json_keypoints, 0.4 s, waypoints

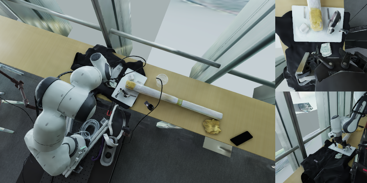R 532 -36 126, -6 -19 -98, -100 9 4, 88. Camera 229 -366 1270, 25 9 -96, 36 -93 0
{"arm": {"points": [538.9, -13.8, 243.8, 585.7, -40.9, 123.9, 478.4, -31.4, 128.3]}}

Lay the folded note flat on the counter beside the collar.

{"arm": {"points": [547.7, -9.6, 221.9, 587.6, -4.6, 96.6, 480.7, -13.6, 108.7]}}
